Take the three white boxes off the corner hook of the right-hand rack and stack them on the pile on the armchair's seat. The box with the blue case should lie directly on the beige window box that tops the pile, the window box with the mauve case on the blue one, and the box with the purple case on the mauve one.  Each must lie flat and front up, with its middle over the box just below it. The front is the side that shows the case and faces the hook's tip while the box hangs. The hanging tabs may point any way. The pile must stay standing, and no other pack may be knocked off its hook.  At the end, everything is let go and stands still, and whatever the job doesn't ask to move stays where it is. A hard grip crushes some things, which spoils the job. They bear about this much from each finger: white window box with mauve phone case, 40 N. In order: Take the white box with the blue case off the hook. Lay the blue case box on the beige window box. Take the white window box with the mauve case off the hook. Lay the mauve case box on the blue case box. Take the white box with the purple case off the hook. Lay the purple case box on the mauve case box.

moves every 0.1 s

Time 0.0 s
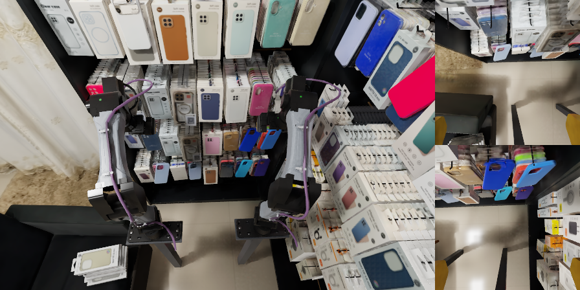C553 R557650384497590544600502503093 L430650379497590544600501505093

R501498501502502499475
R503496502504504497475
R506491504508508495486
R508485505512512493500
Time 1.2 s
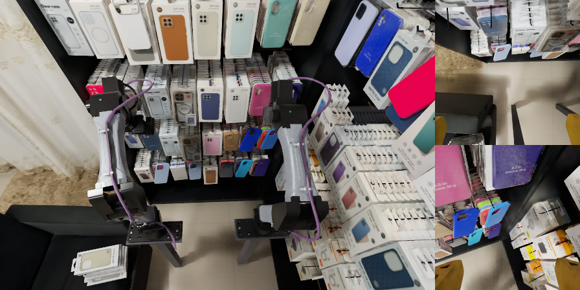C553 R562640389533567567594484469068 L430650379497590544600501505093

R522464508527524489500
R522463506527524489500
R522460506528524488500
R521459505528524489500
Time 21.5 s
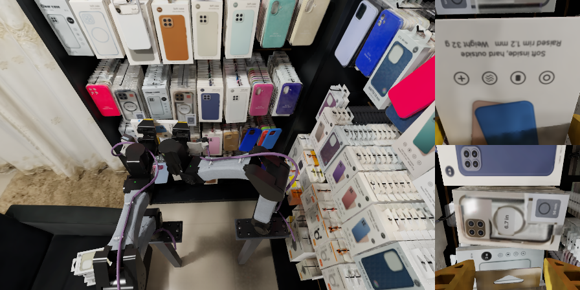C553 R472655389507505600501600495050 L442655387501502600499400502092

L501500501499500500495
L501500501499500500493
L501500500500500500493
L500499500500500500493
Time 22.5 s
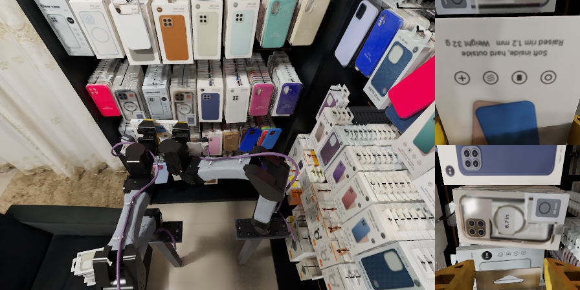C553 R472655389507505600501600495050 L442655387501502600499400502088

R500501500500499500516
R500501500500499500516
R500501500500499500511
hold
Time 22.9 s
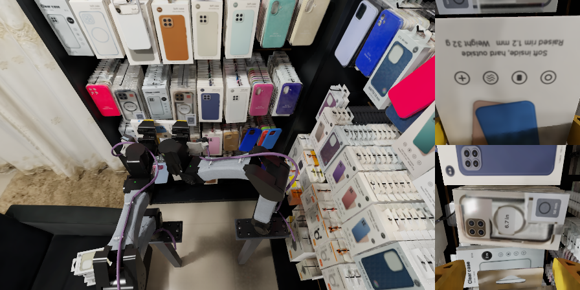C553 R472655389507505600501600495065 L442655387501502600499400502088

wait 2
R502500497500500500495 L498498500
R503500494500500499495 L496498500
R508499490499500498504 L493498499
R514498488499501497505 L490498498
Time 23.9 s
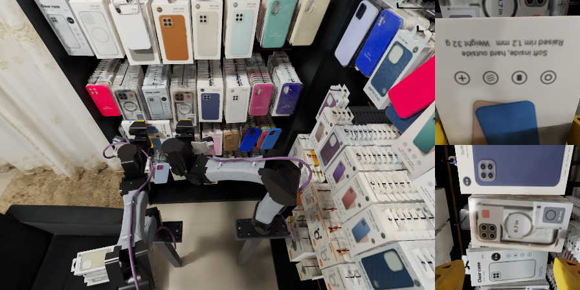C553 R478649384507507600504600493066 L433656386495503600498400503088

R548499496493510479500 L473510501494495507500
R551498498492510477500 L468515503491492510500
R541499500494509481500 L477511503492494509500
R542494501494509482500 L476510501492494511500
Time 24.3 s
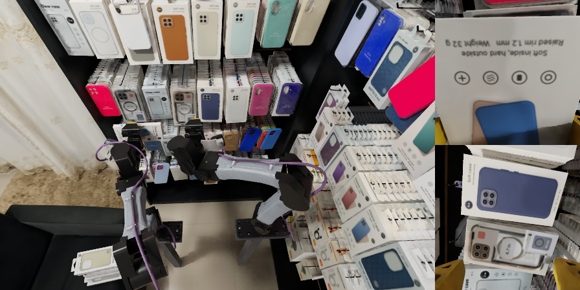C553 R488648383513511599519597487066 L424662386486512598502401512087

R542491500494510482500 L470511500491492512500
R539489500495509484500 L471509499492492511500
R543487499496510484500 L469510498491492511500
R546487499495510482500 L466514496489491511500
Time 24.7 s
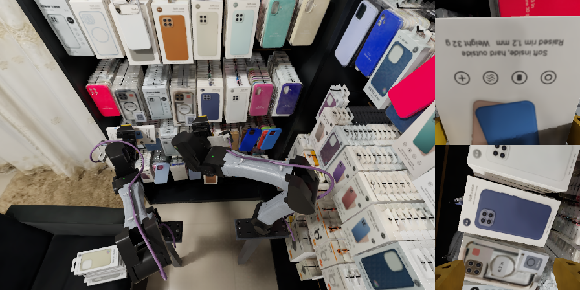C553 R497646384520514597529594481066 L415667386476520595507403522087

R542488499496509483500 L469512495490492510500
R544485499495509482500 L468512493489492511500
R546485498495509480500 L466513491488491511500
R541487498495509481500 L469511492489492510500
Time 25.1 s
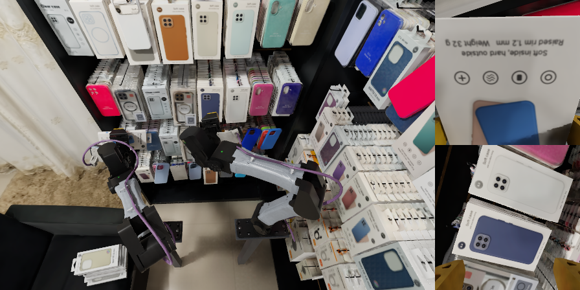C553 R507642384527515595537589475066 L405672383466528590510406533087

R543486498494509480500 L467514489487491510500
R543485497494509479500 L465515486486491510500
R541487497494508480500 L468513487487491509500
R542485496494508480500 L467515484486491508500
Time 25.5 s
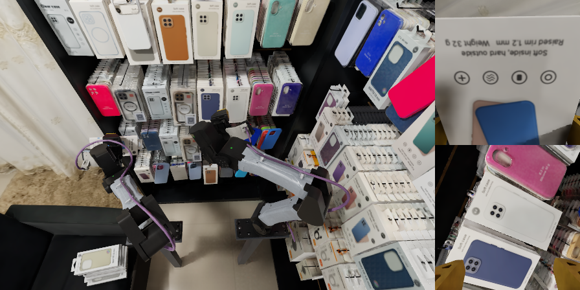C553 R516639385534515593546583469066 L396677380457537583512412545087

R542485497493509479500 L467517482485492508500
R538488498494508481500 L469514483487492508500
R537487498493508481500 L469516480486493507500
R537486498493508481500 L469517478484493507500
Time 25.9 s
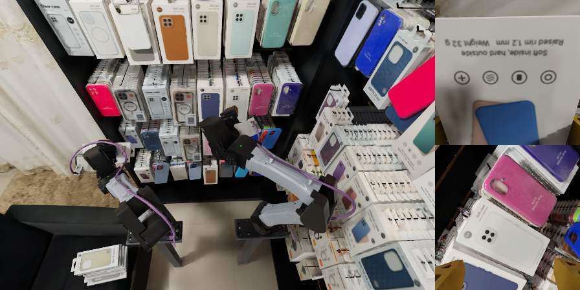C553 R526636385542514590555575463066 L387683374449544574511418556087

R533489498493508483500 L471515480486494506500
R532488499493508484500 L472517478485494505500
R531487500492508484500 L472519475484494504500
R528488500493507486500 L475516476485494504500
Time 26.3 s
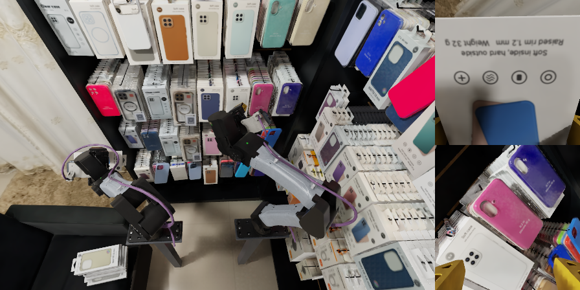C553 R534633386550513585561564454066 L379689367443552564507426567087

R528487500493507487500 L475517474484495504500
R527487501492507487500 L476519471483495503500
R524487501493506489500 L477517473485495502500
R524487502493506489500 L479519470484495501500
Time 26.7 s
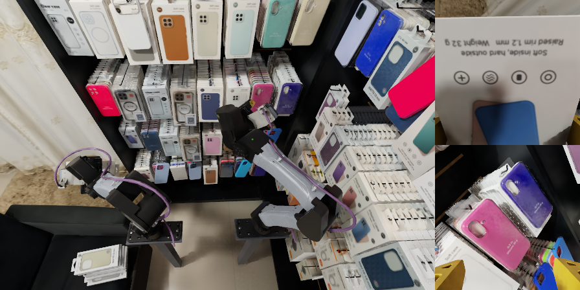C553 R541630387557513581564555446066 L372694359439559553503435576087

R524489503492506489500 L479520468483496501500
R522490503493506490500 L481518471484497500500
R522488504493506490500 L483521468484497499500
R522488505492506489500 L484521466483497498500
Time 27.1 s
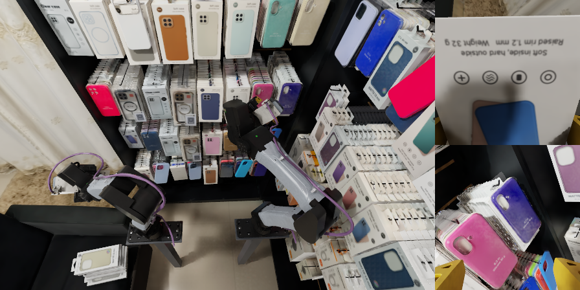C553 R548628388564512576564546439066 L366700350438566542499445584087

R519490505493505490500 L486519468485497498500
R519490506492505490500 L488521466484497497500
R520490507492506489500 L489522464484498497500
R519490507493506491500 L491520467485498496500
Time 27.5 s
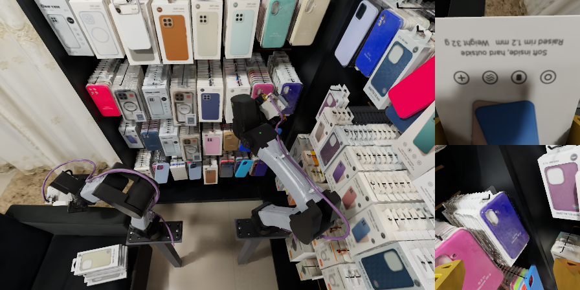C553 R554625389570511571564536432066 L362705340438572531493456589087

R520489507492506490500 L493522465484498495500
R521488508492506490500 L494522463484499494500
R519489507493505491500 L495520466486499494500
R520489507493505490500 L498523463485499493500
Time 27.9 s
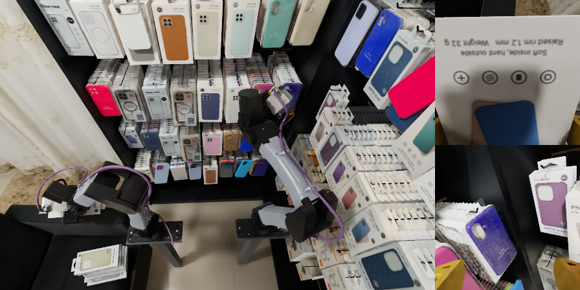C553 R561623391575509565561526426066 L360711330441578520488466593087

R521488508492505489500 L500524462485500492500
R519489507493505490500 L501521465487500492500
R520490509492506490500 L503523463487500491500
R521490510492506489500 L505523462487500490500
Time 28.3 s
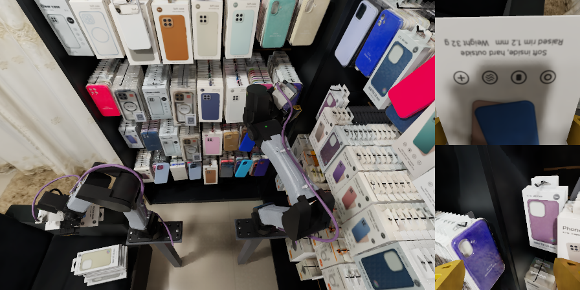C553 R567620393580506560558516420066 L359716320445583511484476596087

R519491509493506491500 L506522467488500490500
R521490508494506491500 L509523465488501489500
R523490509494507491500 L512524463488501488500
R521492508495507492500 L512522466489501489500
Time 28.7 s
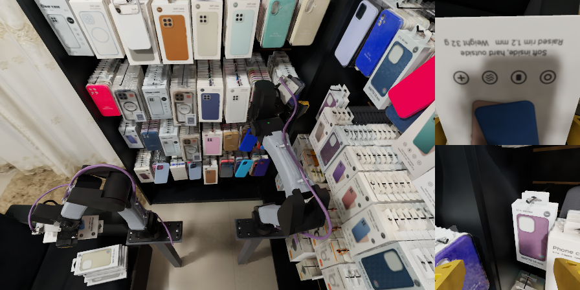C553 R574618394585502552552507415066 L360722310451587503480486597087

R522493510495508492500 L515523465489501487500
R524493511496509492500 L517524464490502486500
R522495509497509494500 L516521469491502487500
R524496509499510494500 L520524468492502485500
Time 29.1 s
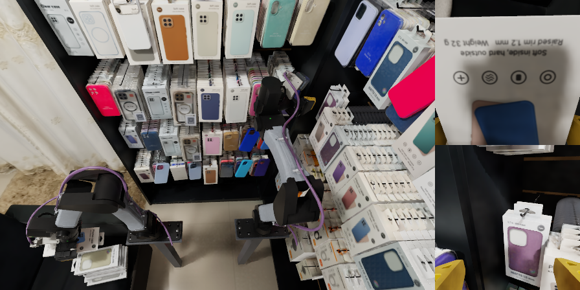C553 R580617397590498544544501410066 L362727300458591496478495597087

R526495508501512494500 L524526468492503483500
R522496506501510496500 L521522474494502485500
R523497505501511496500 L522525477495502485500
R524496504502513496500 L522527482496503484500
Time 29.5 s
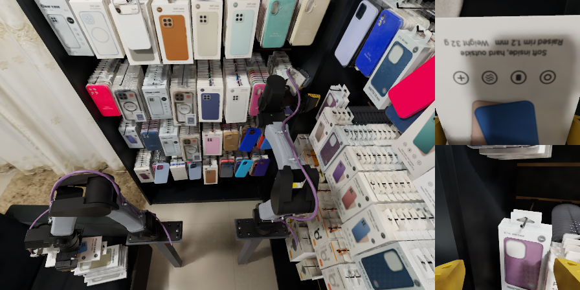C553 R586617401593494536536500407066 L365732292467594492478501597087

R529496504502515496500 L520533484498502483500
R530496504502516496500 L520536488499502483500
R528494501503514497500 L517535494500502484500
R526492498504512498500 L516531497501502485500
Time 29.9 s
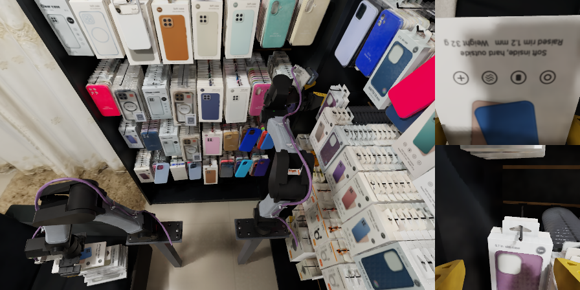C553 R595618403597491523523500403066 L367741289478597492478503598087

R521492497503510498500 L514525498500502487500
R518494498502508499500 L514521498500502488500
R515497499501507499500 L516519498500501489500
R515499500500506499500 L516519499500501489500
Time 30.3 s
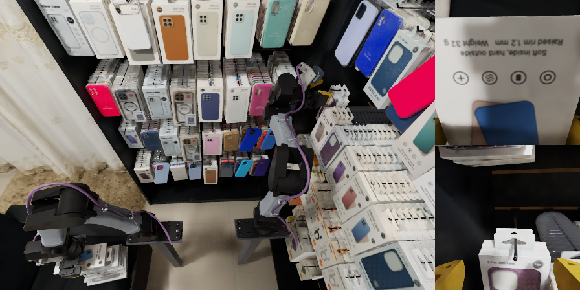C553 R599616403598489516516503401066 L366746289482598493479503598087

R514500500499505499500 L517518499501501489500
R512500500499504500500 L517516499500501490500
R512500500499504500500 L517515499500501490500
R512500500499504500500 L518516500501501490500
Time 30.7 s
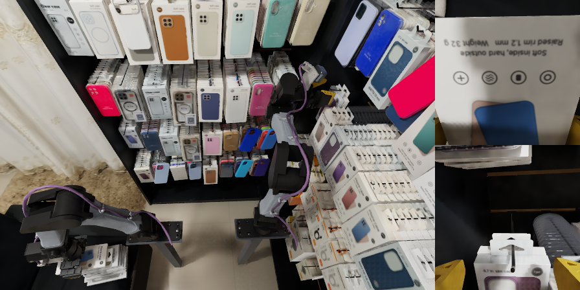C553 R602615403598488513513504401066 L366748289484599493479503598087

R512502501498504500500 L518515499501501490500
R510503502498503500500 L518513500500501490500
R507502501498503500500 L518510500500501491500
R506501501 L518509500500501491500
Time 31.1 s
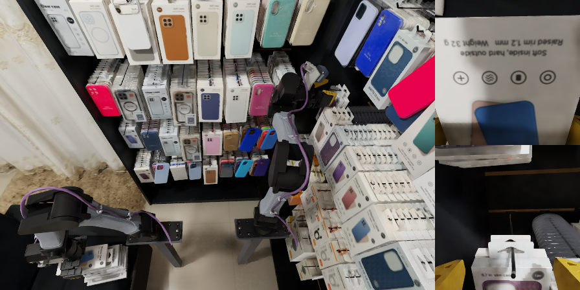C553 R603616403599489511512504401066 L366750289485599493479503598087

R506501501 L519509500500501491500
R505501501 L519509500500501491500
R504502500 L518508500500501492500
R502501500 L513505500500501494500
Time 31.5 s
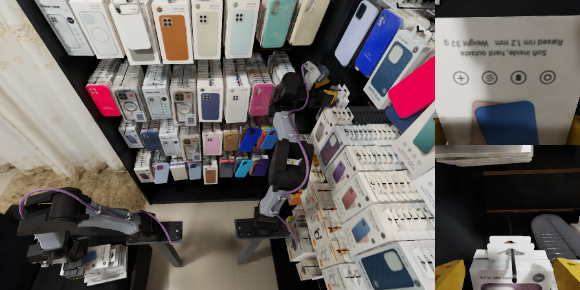C553 R604616403599489510510503401066 L369751289491599493480505598087

L508502500500501497500
L505501500
L502501500
hold
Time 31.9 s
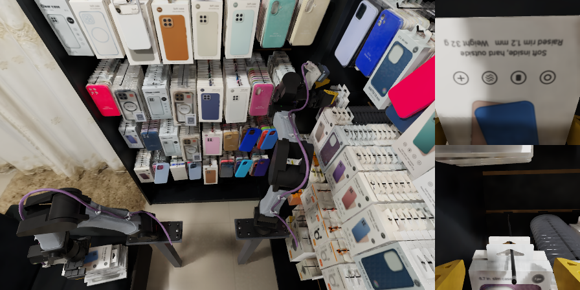C553 R604616403599489509510502401066 L370752288492599493480505598087

hold
L502501501
hold
hold
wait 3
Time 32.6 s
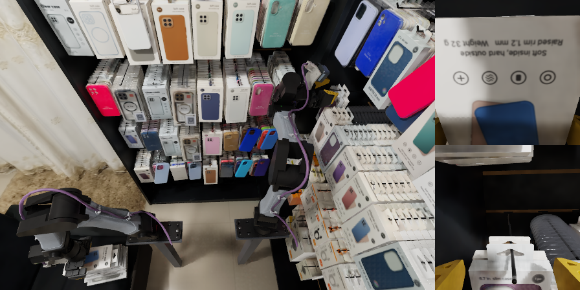C553 R604616403599489509510502401066 L370752289493600493481505598087

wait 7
L498502501500500500500
L498505503501500499500
L498505503
L498505503501499499500
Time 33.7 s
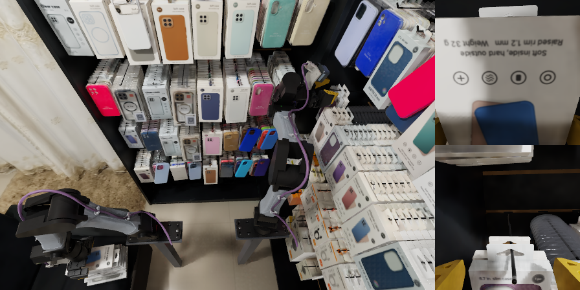C553 R604616403599489509510502401066 L372754289495600494481505598087

L497504503501499499500
L497503502
L498504502501500499500
L498504503
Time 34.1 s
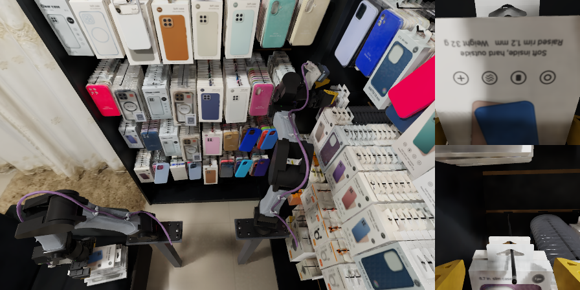C553 R604616403599489509510502401066 L373755289497600495481505598087

L497504503501500499500
L498504503
L499505503501499499500
L498504502
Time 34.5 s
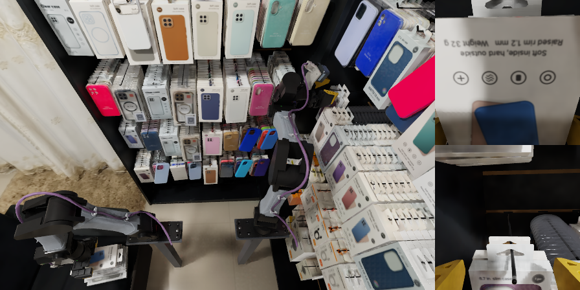C553 R604616403599489509510502401066 L375757290500600495481505598087

L499505503501499499500
L499505503501500499500
L499505503501500499500
L499505503501500498500
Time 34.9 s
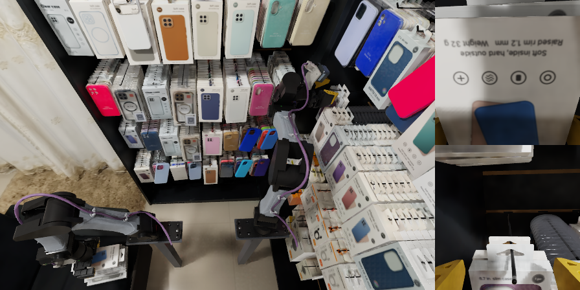C553 R604616403599489509510502401066 L376758290502600496481505598087

L499505503
L500505503
L502507503501499498500
L500500500500500500500
hold
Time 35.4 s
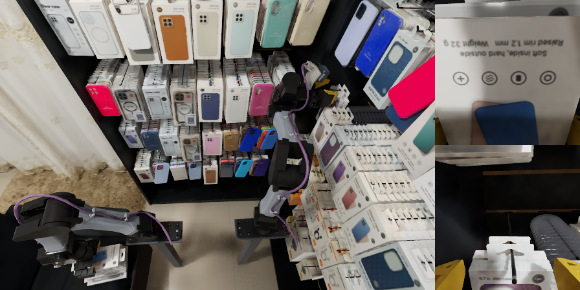C553 R604616403599489509510502401066 L376759290502600496481504598087

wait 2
R506500501499501500500 L500500500500500500514
R512500502498503500500 L500500500500500500505
R515500503498504500500
R513502503498503500500
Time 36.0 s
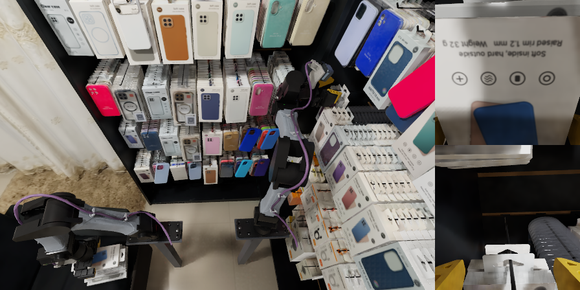C553 R608615403599489506506503400066 L376759290502600496481504598092

R510503503498502500500 L500497500
R508502503498502500500 L500494500499500501500
R508501503 L500487500
R507501503499502500500 L499480500499500503500
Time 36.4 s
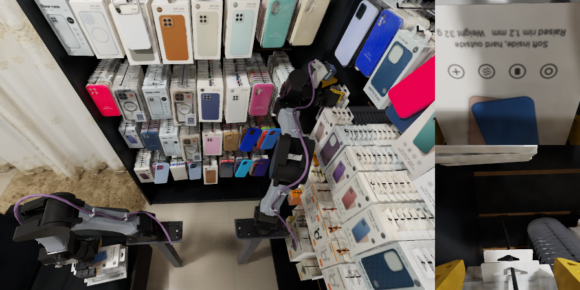C553 R611616404599489503503503400066 L378759291503600496481504598092

R507502502 L495470499499500503500
R505502502 L494464499
R504502501 L496469500
R503502501 L500473500
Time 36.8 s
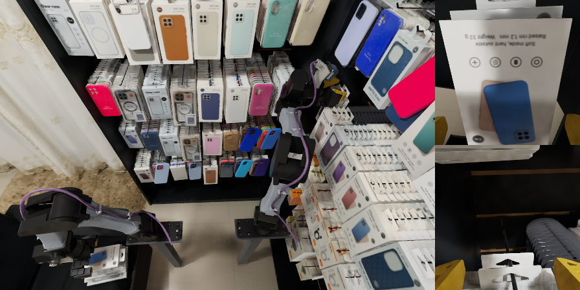C553 R613616404599489501502502400066 L376752290500600496481504598092

R502502501 L501476500
R502502501499500500500 L499476500
R501502501 L497477499500500499500
R501502501 L495479499
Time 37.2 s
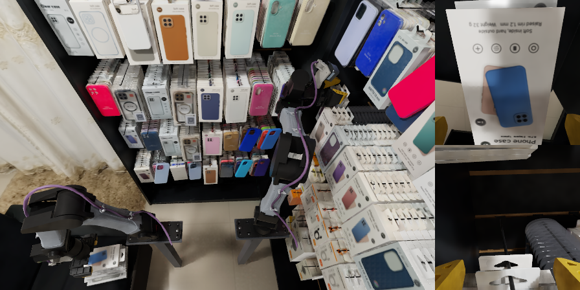C553 R613616403599489501501502400066 L378748290502600496481504598092

R501502502 L495480499
R501502502 L495479499
R501502502 L495478499
R500502502 L494480499
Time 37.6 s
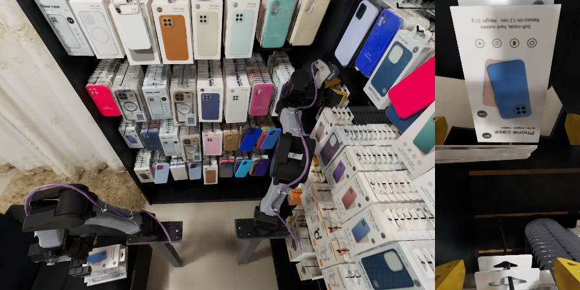C553 R613616403599489500501502400066 L378746291503600496481504598092

R500502502 L493483499
R500502502 L494485498
R500502502 L493487498
R500502502 L492487498
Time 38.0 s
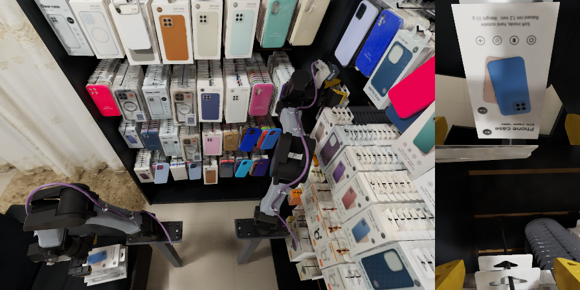C553 R613616403599489500501502400066 L378745291504600497481504598092

R500501502 L492487498
L492487498
L493488498
L496493499
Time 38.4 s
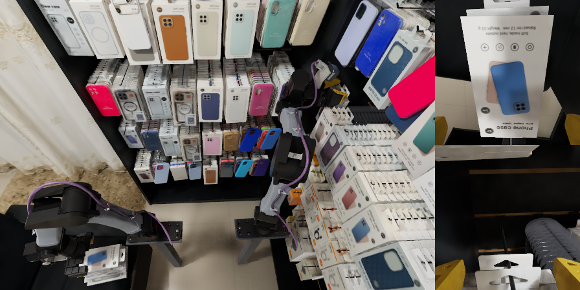C553 R614617403599489501501502400066 L376742290501600496481504598092

L500498500
L502501501
hold
hold
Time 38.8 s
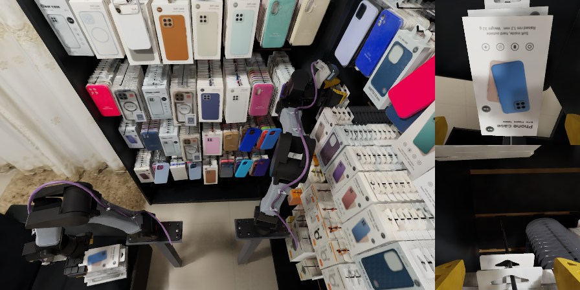C553 R614617404599489501501501400066 L376741290502600496481504598092

hold
R500500500500500500495
R500500500500500500495
R500500500500500500493
R500500499500500500493
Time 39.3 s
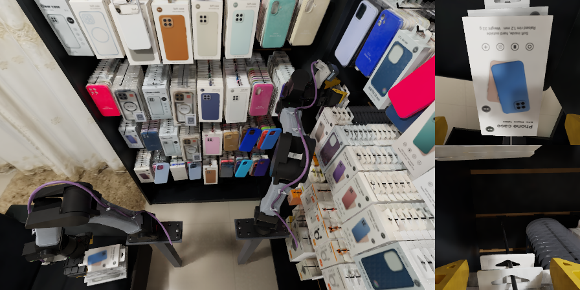C553 R614617404599489501501501400059 L376741290502600496481504598092

R500500499500500500493
R500500499500500500493
R500500499500500500493
R500500499500500500493
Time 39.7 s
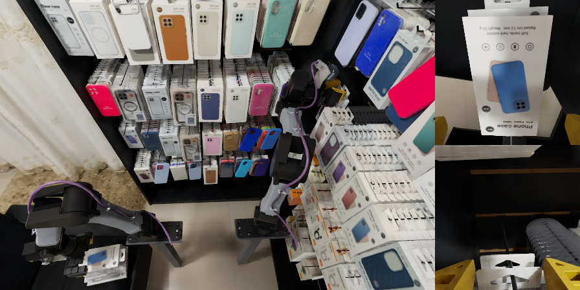C553 R614617404599489501501502400050 L376741290502600496481504598092

R500500500500500500493
R500500500500500500495
R500500500500500500495
R498499499500500500506 L500497500
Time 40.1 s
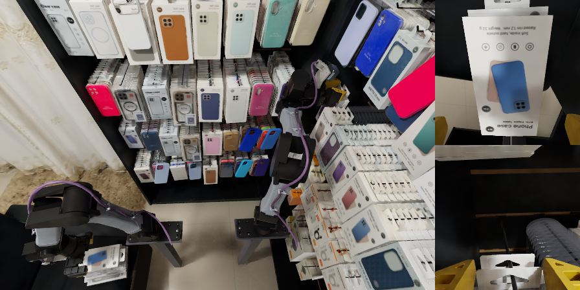C553 R614617404599489501501502400049 L376741290502600496481504598092

R496499499 L500494500500500502500
R491497499499498500500 L499487501499500504500
R486496499499497500500 L498481502499500507500
R481494497499495500500 L494476507498501510500
R474493496499494500500 L491476512499501511500
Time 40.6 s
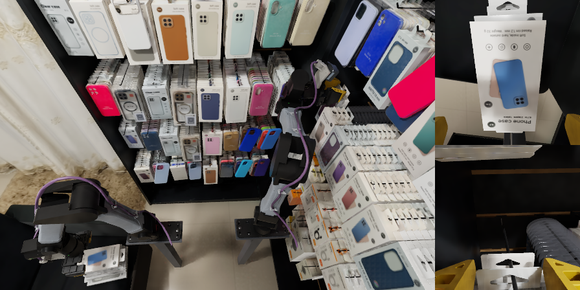C553 R612616404599489503503501400049 L376736291495600494481505598092

R470491495499492500500 L486478521500501512500
R470490495499493499500 L482480528501500513500
R473489493498493499500 L480480534502499514500
R474488493499494499500 L479480537503499516500
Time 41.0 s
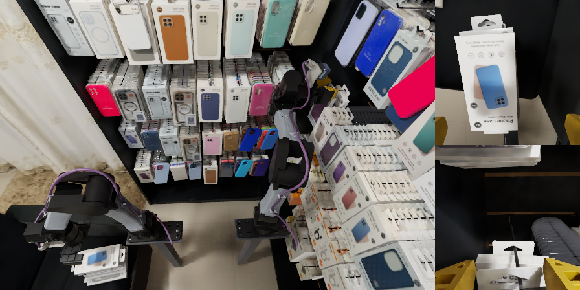C553 R604615404599488510510500401049 L372730299485599494485504599092

R470488491499492499500 L479479539505498517500
R467490490499491500500 L479478539506498517500
R463494489498488501500 L480477541508498517500
R462499490497486502500 L481477543510498516500
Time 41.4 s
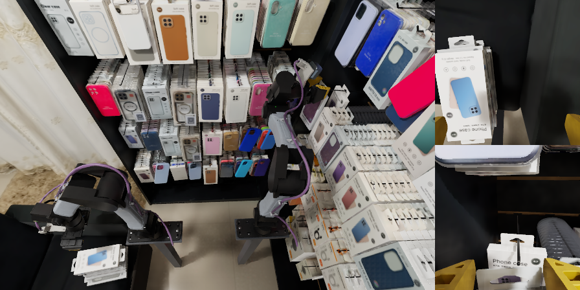C553 R595613403597489521521499402049 L368724311472596497487499599092

R476499489498490502500 L486483531508498513500
R478501487499489503500 L488482531509498512500
R476504488499487504500 L489480535511498513500
R478505490499489503500 L490482531510499511500
